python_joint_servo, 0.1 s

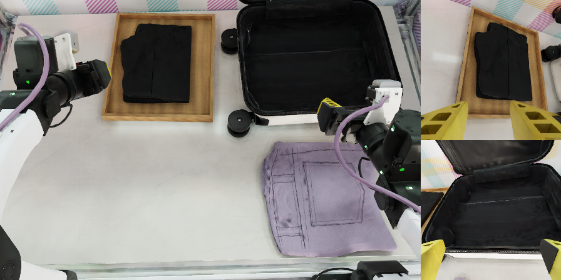R joints 0 58 32 4 -9 7, 350 -281 195, 92 15 -37, 9 -98 -16, 93. L joints -2 92 70 -21 13 -17, 453 250 177, 69 -25 -68, 1 -93 36, 40. Camera -7 10 870, 39 -1 -92, -3 -100 -1
right.servo_j([0.006, 1.014, 0.558, 0.068, -0.159, 0.127])
right.gripper.move(0.093)
left.servo_j([-0.038, 1.608, 1.222, -0.372, 0.228, -0.298])
left.gripper.move(0.040)

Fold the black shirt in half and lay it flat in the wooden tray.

left.servo_j([-0.048, 1.591, 1.217, -0.383, 0.209, -0.293])
left.gripper.move(0.042)
